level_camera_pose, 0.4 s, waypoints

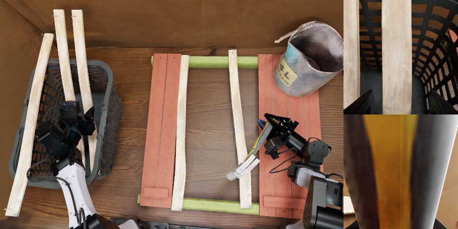R 196 952 233, -74 -3 67, 36 -86 36, 36. L -422 899 272, 6 50 87, 100 -1 -6, 52. Camera 1128, -12 96 26, 99 13 0
R549738308426497567536414536036 L394725318506550587600499494052

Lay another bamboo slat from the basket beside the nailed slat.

R548740304418500557528414541000 L395726318507550586600498493052
